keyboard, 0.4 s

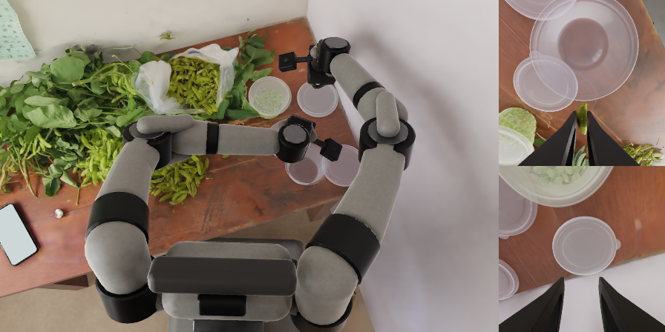R 192 1063 569, 1 100 1, 3 -1 100, 33. L 120 1064 371, -1 100 -2, -38 -2 -92, 10. Camera 1186, 1 96 29, 100 -1 0

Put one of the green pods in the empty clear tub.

L> d17 f7 s13 e1 x2
